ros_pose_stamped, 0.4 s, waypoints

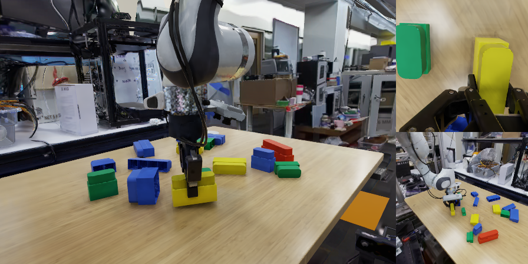R 501 203 39, -2 -2 -100, -91 41 1, 32. Camera 82 481 275, 79 -57 -22, -59 -81 -2
pose: {position: {x: 0.5012, y: 0.2028, z: 0.0386}, orientation: {x: 0.545, y: -0.838, z: 0.004, w: 0.014}}
gripper: {position: 0.0320}

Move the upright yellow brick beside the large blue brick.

pose: {position: {x: 0.5060, y: 0.2057, z: 0.0320}, orientation: {x: 0.547, y: -0.837, z: 0.002, w: 0.003}}
gripper: {position: 0.0003}
